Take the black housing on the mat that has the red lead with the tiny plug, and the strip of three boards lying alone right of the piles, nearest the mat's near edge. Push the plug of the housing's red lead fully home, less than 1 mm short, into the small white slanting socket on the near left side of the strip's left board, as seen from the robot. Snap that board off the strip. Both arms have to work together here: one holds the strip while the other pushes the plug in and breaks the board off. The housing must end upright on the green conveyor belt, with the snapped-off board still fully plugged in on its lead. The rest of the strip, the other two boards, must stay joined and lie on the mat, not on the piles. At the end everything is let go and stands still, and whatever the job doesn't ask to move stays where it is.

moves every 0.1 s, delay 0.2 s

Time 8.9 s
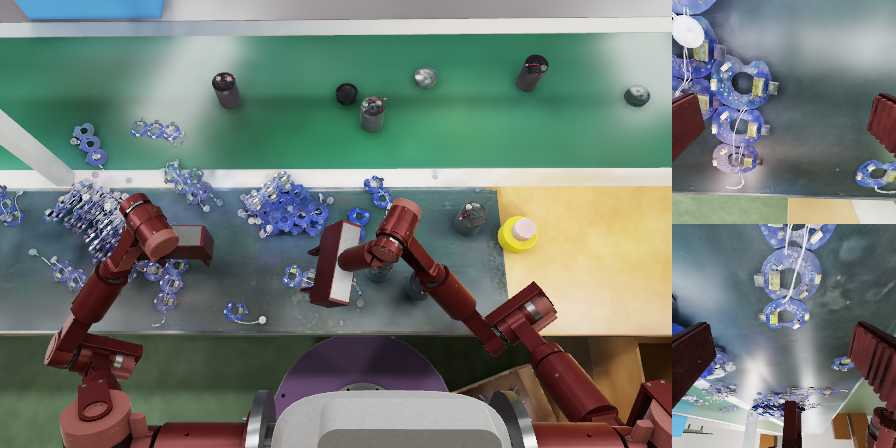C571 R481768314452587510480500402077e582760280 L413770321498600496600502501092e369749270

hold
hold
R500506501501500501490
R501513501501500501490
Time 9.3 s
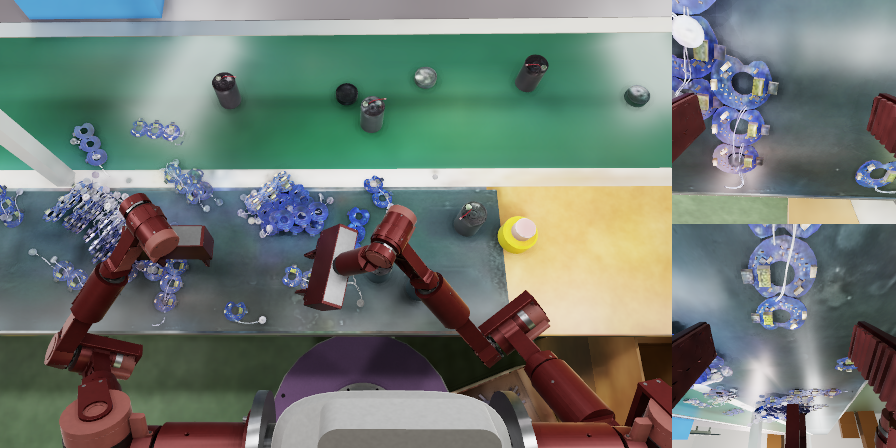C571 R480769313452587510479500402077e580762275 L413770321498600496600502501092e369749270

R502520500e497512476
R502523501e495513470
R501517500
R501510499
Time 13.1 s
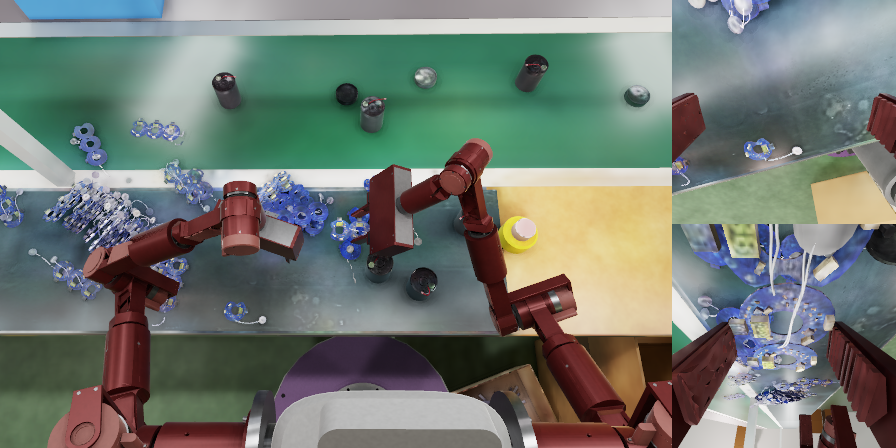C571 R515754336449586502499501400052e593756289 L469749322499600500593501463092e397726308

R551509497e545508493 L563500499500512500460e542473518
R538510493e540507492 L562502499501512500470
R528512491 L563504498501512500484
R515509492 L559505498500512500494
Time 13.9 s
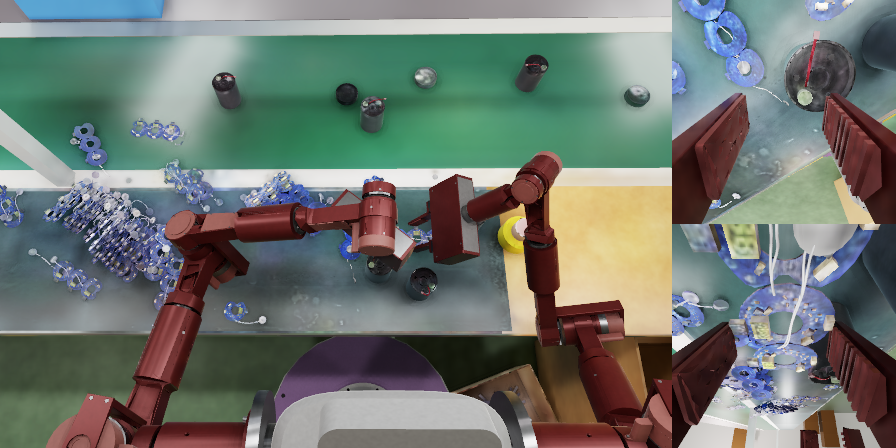C571 R540761332449586500500500400052e615762283 L519751321500600500575500434041e435712317

L503500500e499492503
hold
hold
hold
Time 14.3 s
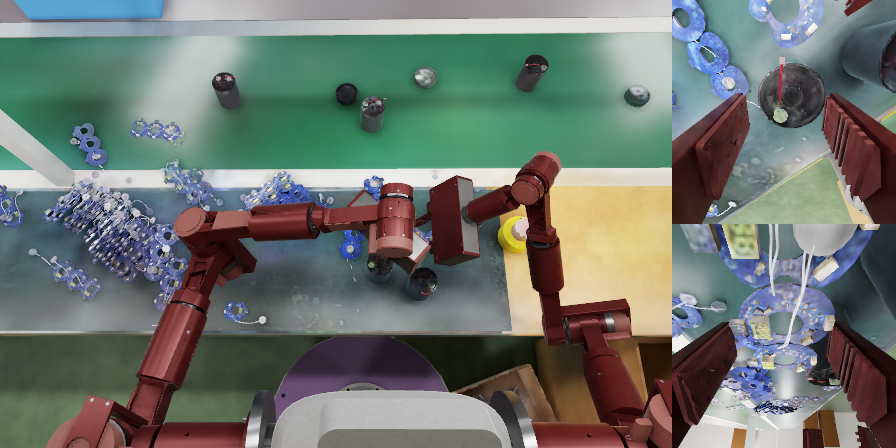C571 R540761332449586500500500400052e617761283 L522751321500600500574500432041e438710317

L500505501500500500473
L501511502500501500473
L501518503500502500492
L500522504500502500500
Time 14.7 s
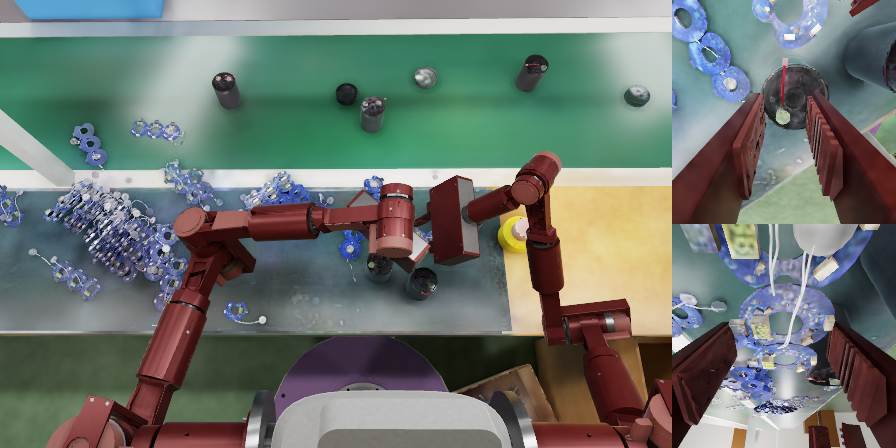C571 R540761332449586500500500400052e617761283 L522753322499600500573501432016e438710317

L500515502e493499501
L500508500e494494503
L499503501
hold
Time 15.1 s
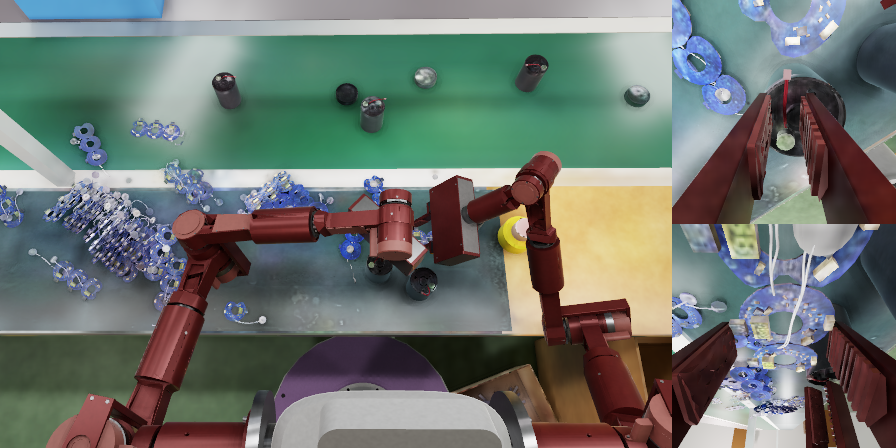C571 R540761332449586500500500400052e617761283 L522760323499600500572500430015e437712317

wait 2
L501502500
L501504499
L501504499
L501504500
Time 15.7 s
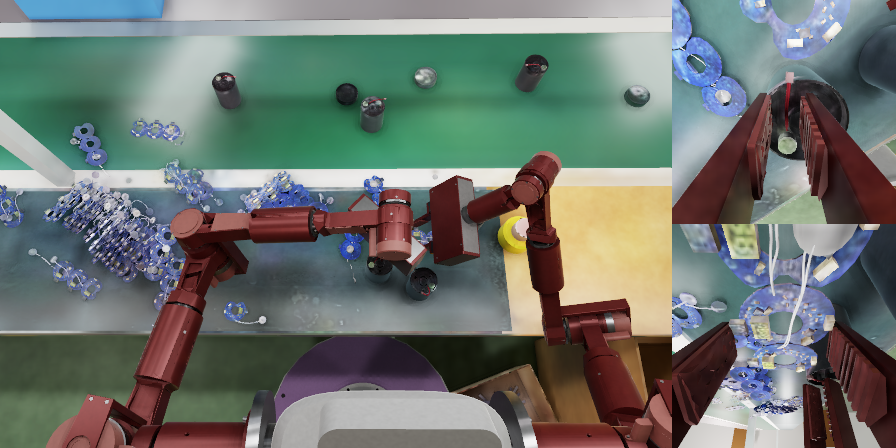C571 R540761332449586500500500400052e617761283 L522761323499600500572501430015e436711317

L500503500
Le497495502
Le498495502
hold
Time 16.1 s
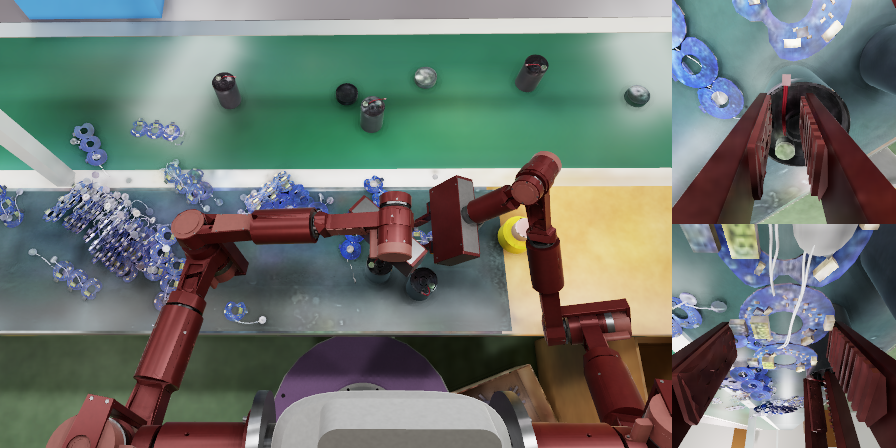C571 R540761332449586500500500400052e617761283 L522762323499600500572500430015e436711317

hold
hold
L500500500500501500485
L500499500500501500485
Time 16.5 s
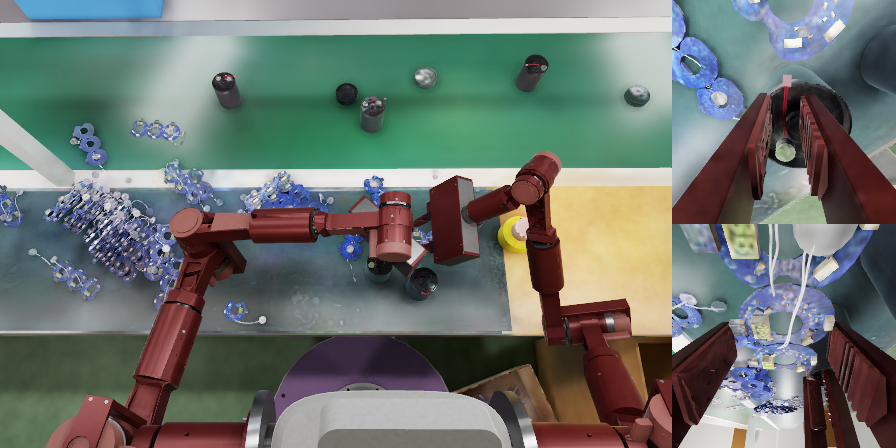C571 R540761332449586500500500400052e617761283 L522762323499600500572500430015e436711318

hold
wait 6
R499499501500499500490
R498498501500498499490
R497498500
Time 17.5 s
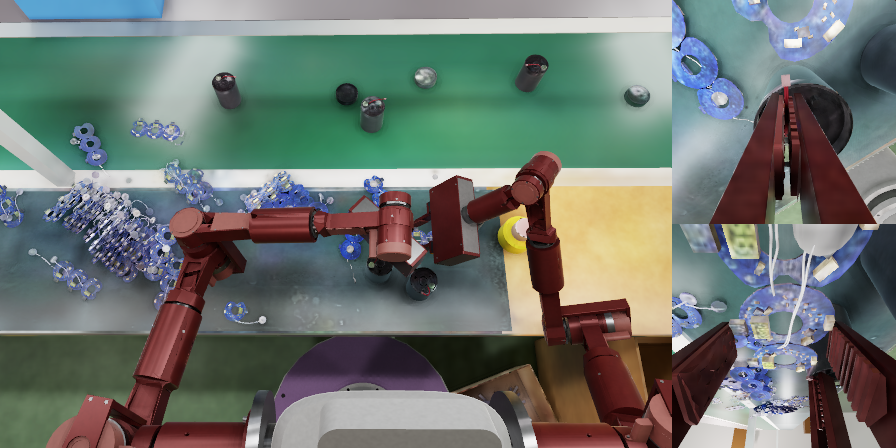C571 R540760332449586500500500400052e617761284 L522762323499600500572500430002e436711318

R496498500500498500490
R497499499e508495506
R498500499e511495505
hold
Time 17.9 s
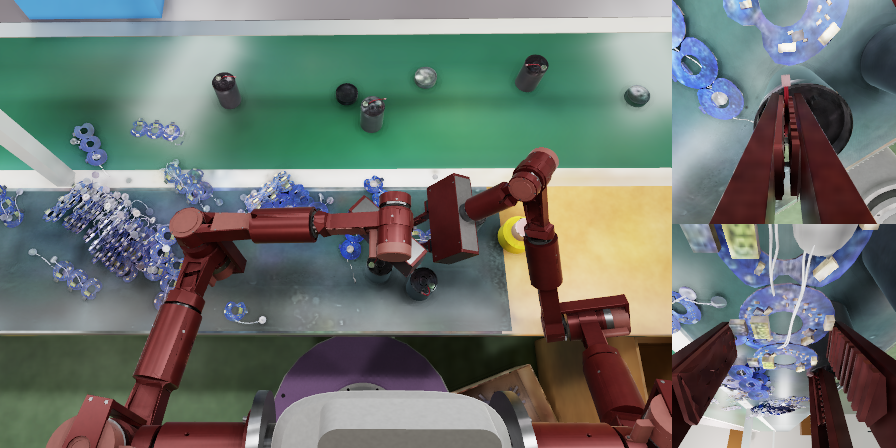C571 R538760332449586498503500400052e617760285 L522762323499600500572500430002e436710318

hold
hold
hold
R499500498
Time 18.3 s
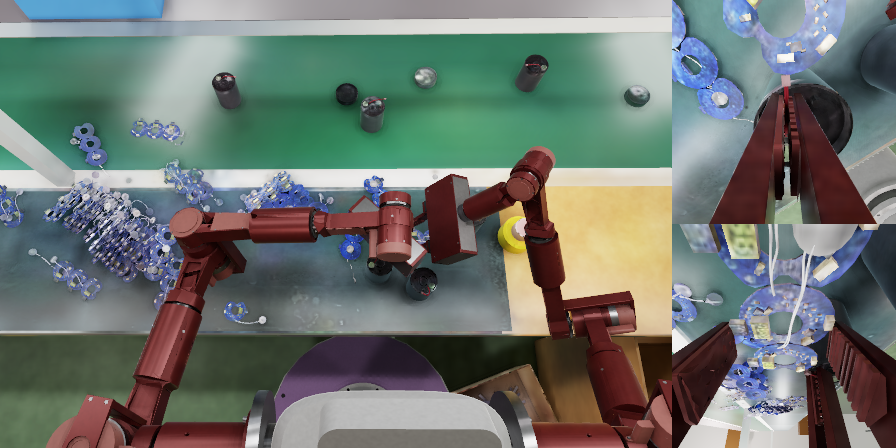C571 R538760332450586498503500400052e619759286 L522762323499600500572500430002e436710318

R497499497
R498499499
hold
hold
hold
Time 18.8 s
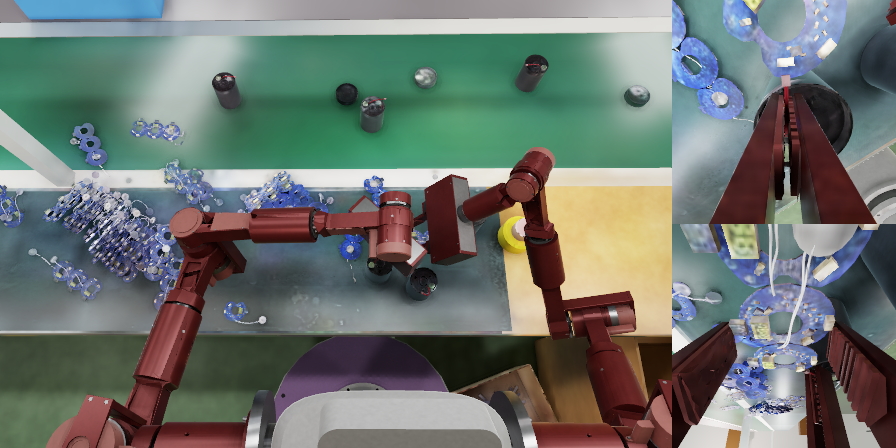C571 R538760331450586499503500400052e619759286 L522762323499600500572501430002e436710318

R499500499
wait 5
R499501499
R499501499
hold
hold
hold
hold
R499500499 L501501500
R498500499 L501500501
R498500498 L501500502
R498500497 L502500502
R498500498e507497503 L502500502
R498500498e508496504 L502500501e498492503
R500499499 Le498492503
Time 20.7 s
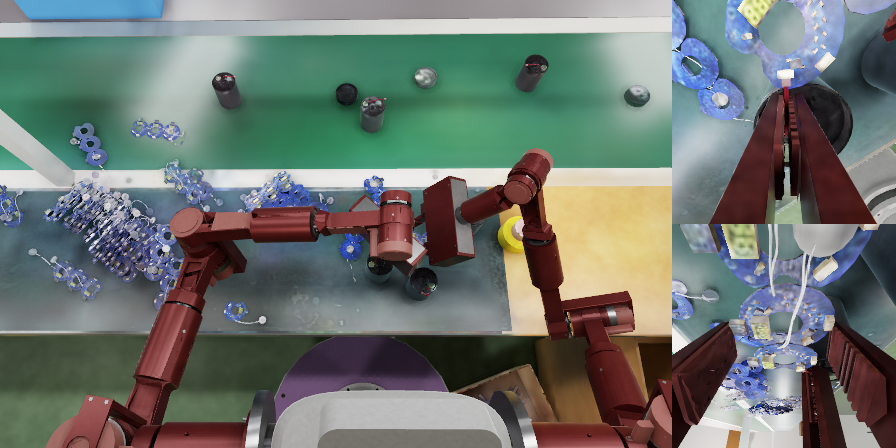C571 R537760330450587499502499400052e619759286 L522762323499600500571501430002e436710318

hold
hold
hold
L500500501500500500514
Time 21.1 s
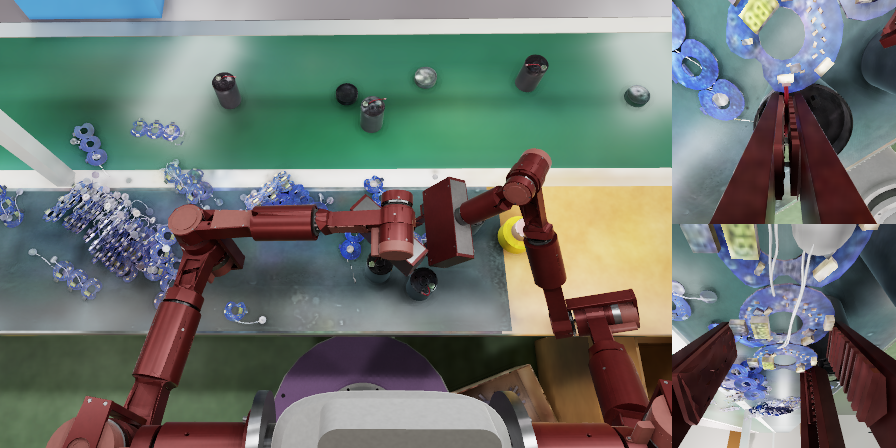C571 R537760330450587499502500400052e620759287 L522762323499600500571501430002e436708318

L500500501500500500511
hold
hold
hold
hold
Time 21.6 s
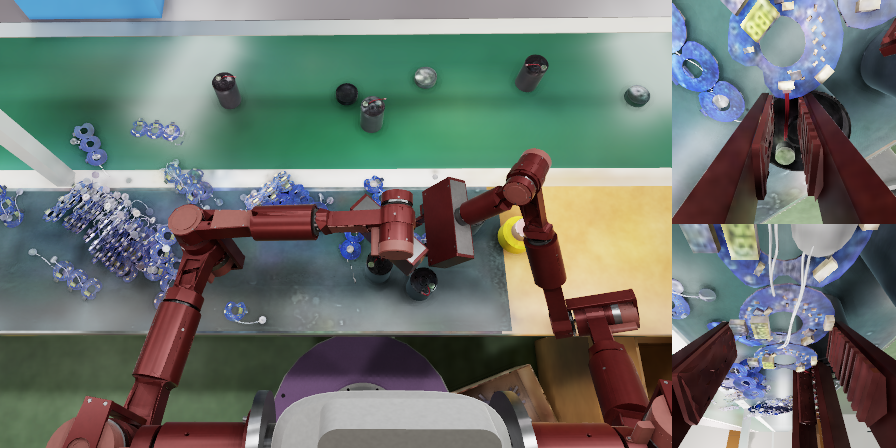C571 R537760330450587499502500400052e620759287 L522762323499600500571501430013e436708318

L500497500500500499517
L500494499500500499517
L501491501501508498540
R500499501 L503489504502515495536
R501498501 L505492508503521492514
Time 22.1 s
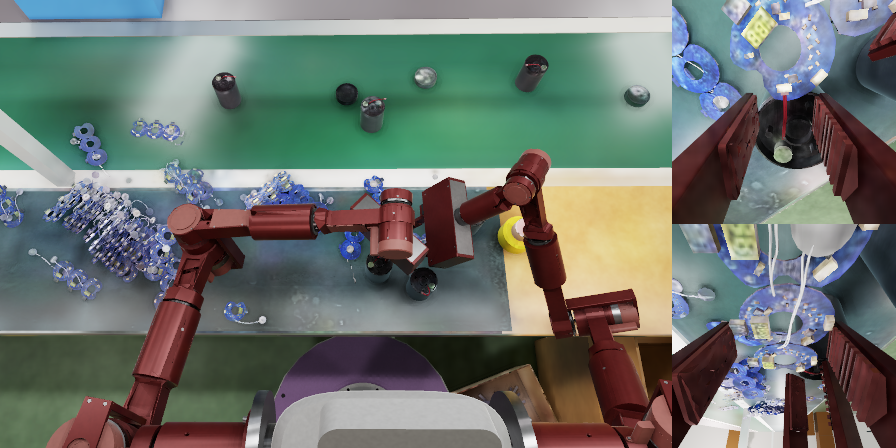C571 R537760330450586498503500400052e620759287 L523760324501600501567500426052e434708319

R501498501e507496505 L507495510504526491500
R500498501e508495505 L508496511504527490500
R501499501 L508496511504528490500
L507499509504524492500
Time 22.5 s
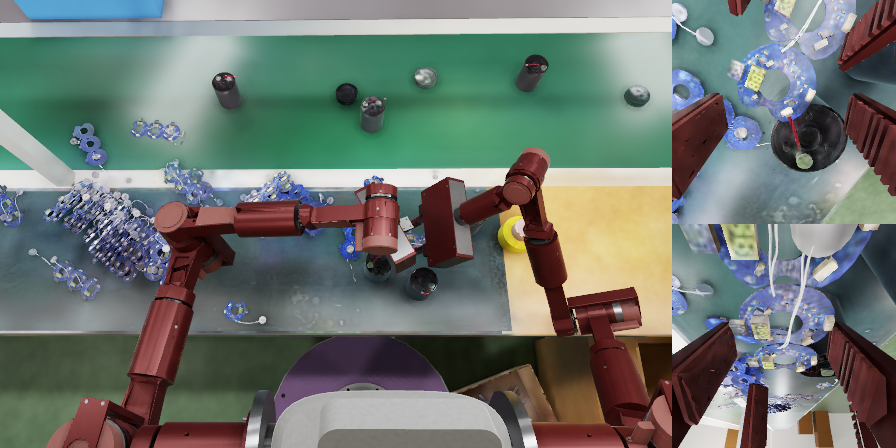C571 R536759330450586498503500400052e621758288 L526757328516599503534497406066e429708319

L508502507503519493500
L506504504501511496500
L504505502500504498500
L502503500
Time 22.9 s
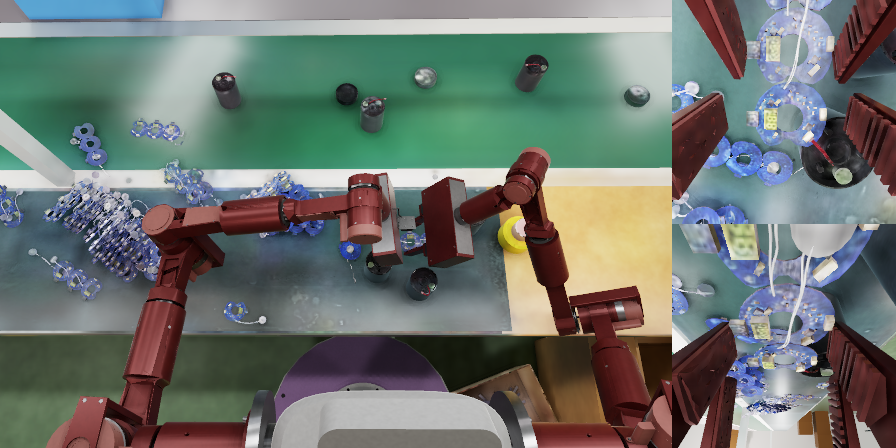C571 R536759330450586498503500400052e622757288 L530757331526597501506499400066e424710319

Re504497502
Re504497502
hold
hold
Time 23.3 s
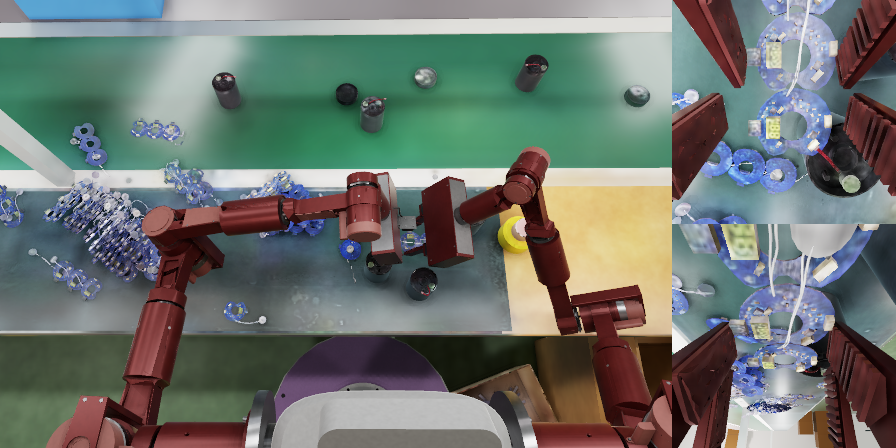C571 R536759330450586498503500400052e623757289 L530757331527596500504499400066e424711319

hold
L499502500
L499503500
L498505499501499501500
L497506498
L497505498
L497504499
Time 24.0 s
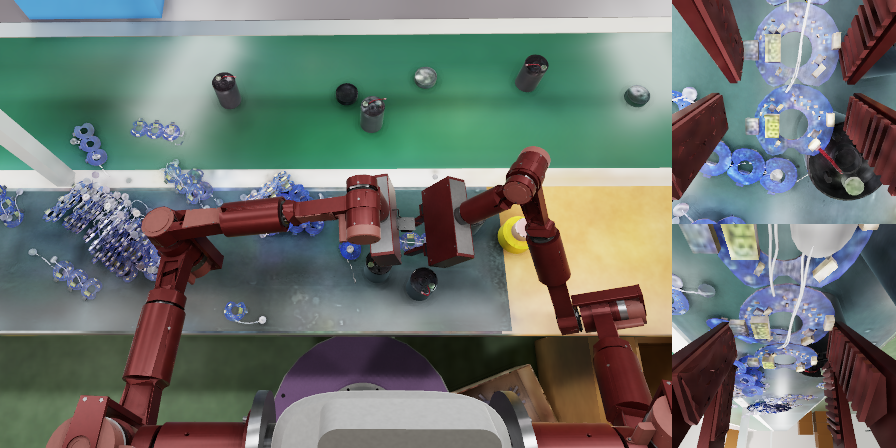C571 R537759330450586498503500400052e623757289 L529759330526596501505500400066e423712318

L499502499500499500460
L500501500500499500460
L500500500500500500460
L500500500500500500460
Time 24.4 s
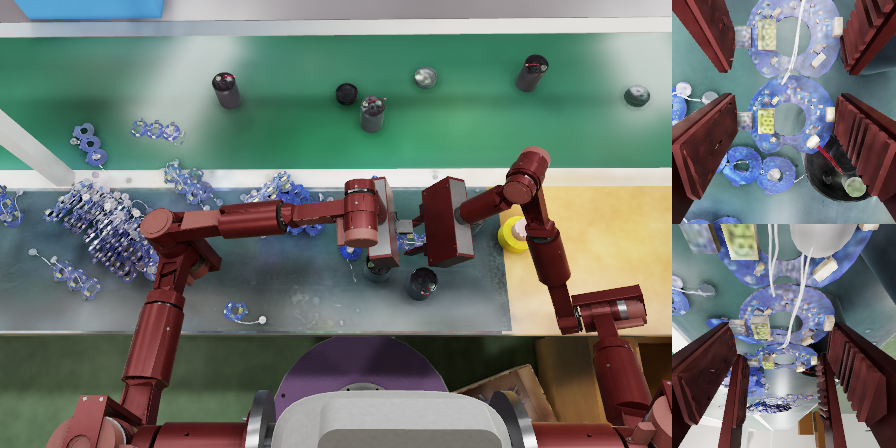C571 R537759330450586498503500400052e623757289 L529760330526596502505500400052e422712318

L500500500500500500460
R500499500499500502490 L500500500500500498490
R500499500499500504490 L500500500500500496490
R501499500500500507490e512506489 L500499500500500493490
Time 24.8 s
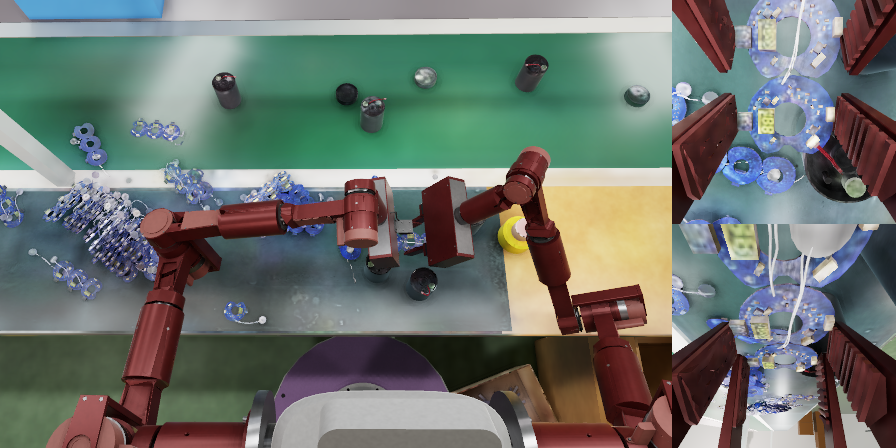C571 R537759330449586498504500400052e624757288 L529760330528596502505500400052e421713318

R501498500499501510490e513509484 L500499500500500491490
R501498500499501511490 L499499500501500491490
R500499500499500511490 L499499500501500491490
R500499500499500511490 L499499500500500490490
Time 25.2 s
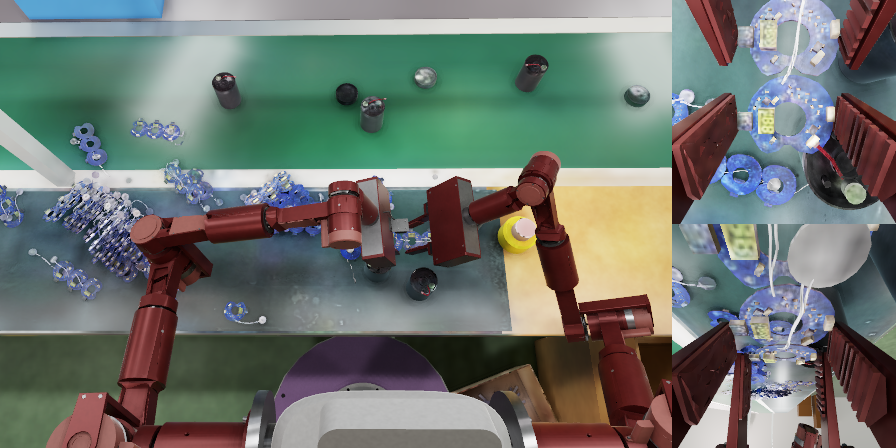C571 R537758330438579498503500400052e627760283 L529760330538592502506500400052e414718315

R500498500499500510490 L499499500500500490490
R500499500499500508490 L499500500501500493490
R500500499499500506490 L499500500501500495490
R503499500499500503490
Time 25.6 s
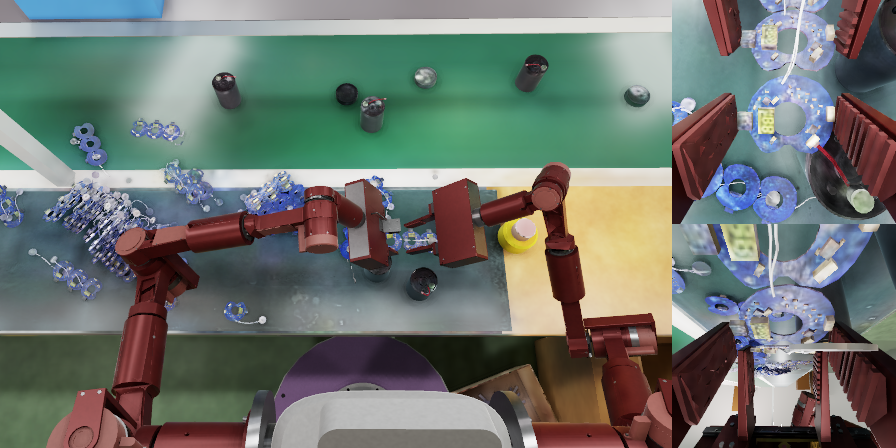C571 R537758331428570497503499400052e630764276 L528760331549587503507500400052e407724312

R506499500
R507499500
R507500501
R505500501
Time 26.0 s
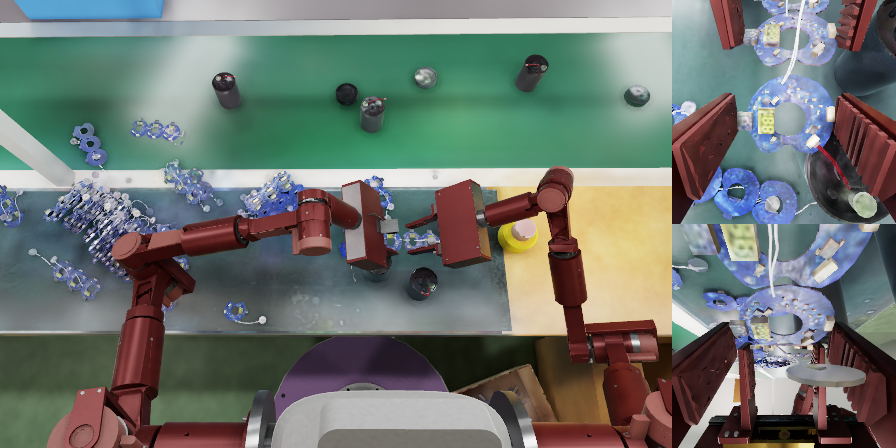C571 R538757330426567496503498400052e630765274 L528760330552586503506500400052e405725311

hold
hold
hold
hold
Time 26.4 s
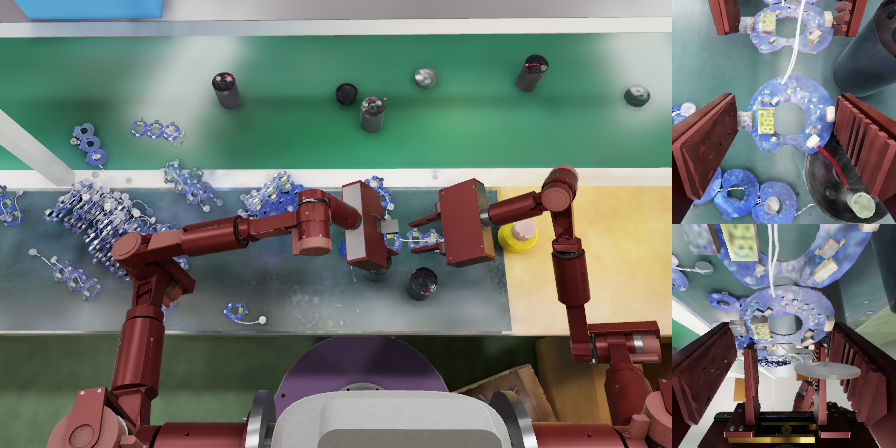C571 R540757331426567497503499400052e632765274 L529760330552585503506500400052e405725311

R505500500
R510501500
R520503497501501498490 L500500500500500500514
R528506494501501495490 L500500500500500500514
R532510487500500489490 L500500500500500500508
R533512480501500485490
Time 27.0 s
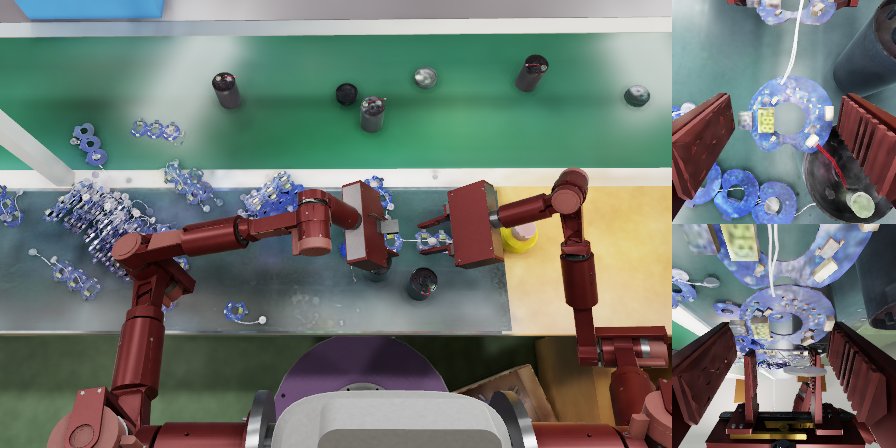C571 R548758329428570498503499400052e636764272 L529760330552585503506500400067e405725311

R528516475501501486490 L499496499
R522520473500501487490 L497491499
R515525475500501491490 L495490496499492501525
R510529478500502494490 L492491492498485503525
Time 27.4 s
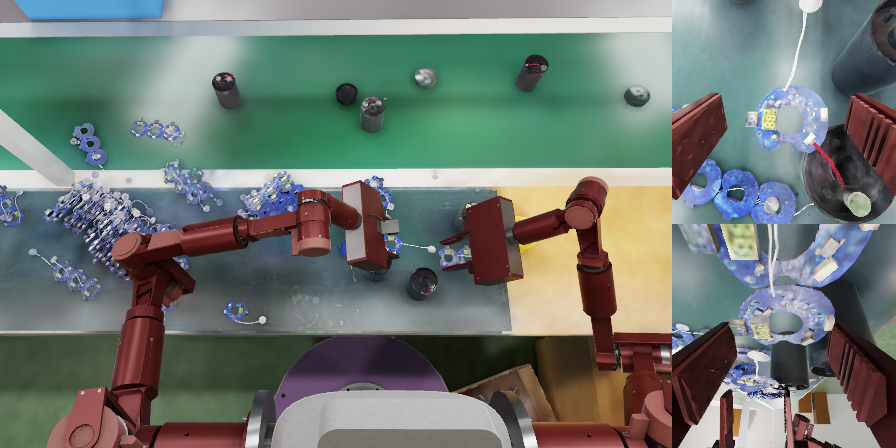C571 R559765319444583498502499400052e644763268 L528758330552585503505500400067e405725311

R507529486500501497490 L491496487498480504506
R504527494 L491501485498475505500
R502520497 L491503484498474505500
R501512498 L491503483498473505500e526511498
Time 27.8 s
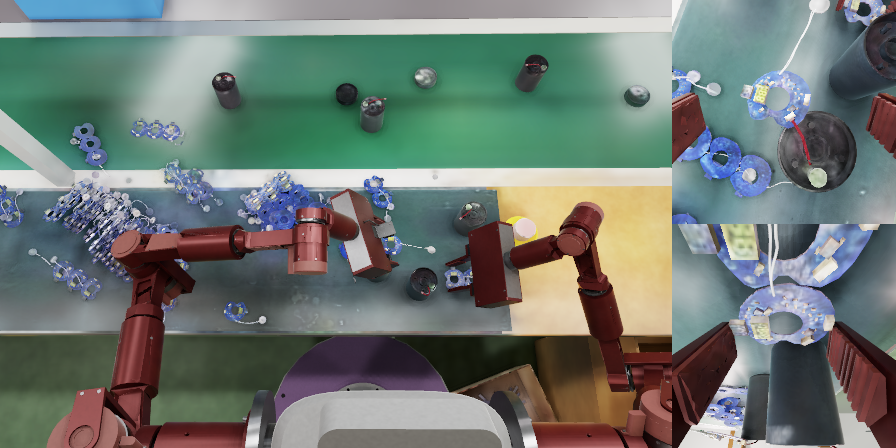C571 R562777313448586500501500400052e649765259 L524756325544588515537498407092e408725312

R500507500 L492503483498474505500e531513497
R500504501 L493503482498475505500
L495502488499482504500
L497500492499490502500
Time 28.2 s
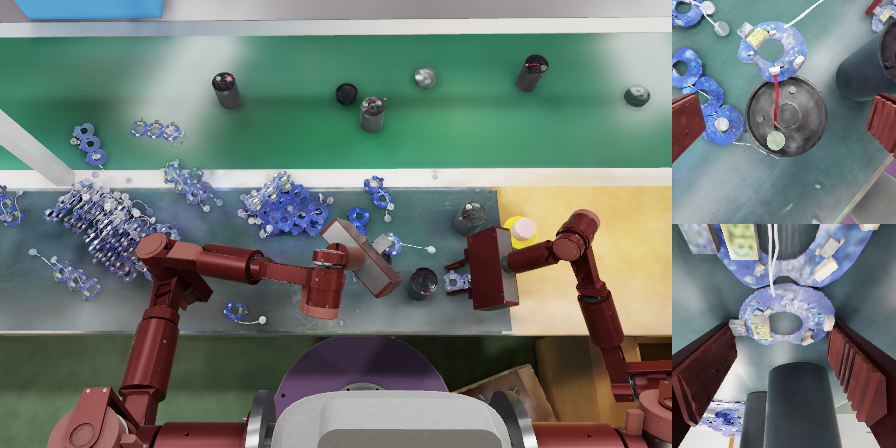C571 R563780312449586499501500400052e650766255 L520757318528592528572499431092e417727311

L498500496499495501500
Le504505497
Le503505497
hold
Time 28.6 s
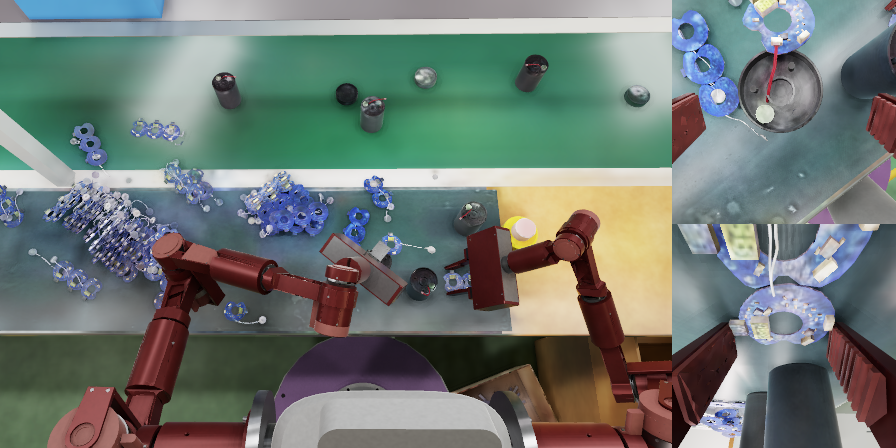C571 R563780312448586500501500400052e650766255 L519757316523593529578500437092e423728311

hold
hold
R500500500500500499518 L500505502
R500500500500500499518 L500511503
